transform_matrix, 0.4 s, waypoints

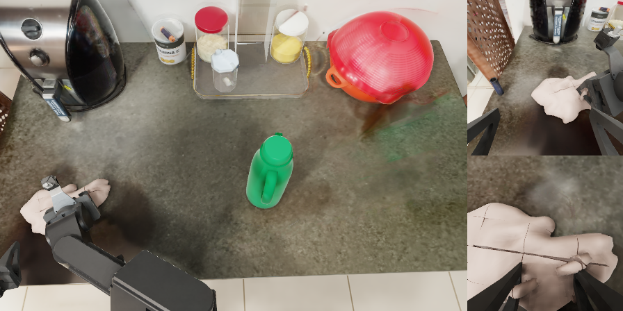R 565 126 33, 57 32 -76, 49 -87 0, 52. L 443 238 134, 93 1 -36, 1 -100 1, 99. Camera 304 -241 839, 44 -4 -90, -3 -100 3
right matrix: 0.660 0.490 0.569 0.565 0.374 -0.871 0.317 0.126 0.651 0.003 -0.759 0.033; gripper: 0.052
left matrix: 0.356 0.013 0.934 0.443 0.013 -1.000 0.009 0.238 0.934 0.009 -0.356 0.134; gripper: 0.099

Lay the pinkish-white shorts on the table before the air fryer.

right matrix: 0.661 0.492 0.567 0.566 0.374 -0.871 0.318 0.126 0.650 0.002 -0.760 0.034; gripper: 0.068
